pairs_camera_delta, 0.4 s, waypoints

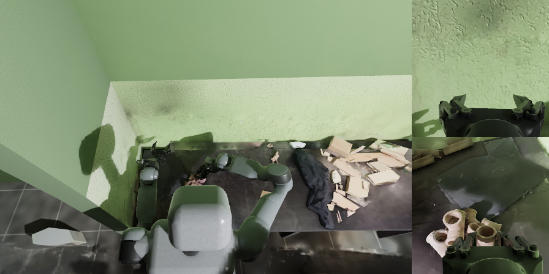R -69 268 1491, -59 43 69, 13 -79 60, 37. L -286 39 1456, 11 -67 74, 99 11 -5, 89. Camera 1479, 1 -53 -85

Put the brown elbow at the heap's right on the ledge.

R: position x=+0 y=-5 z=-9 rotation rx=+0.3 ry=+0.1 rz=+0.0 grip=-12
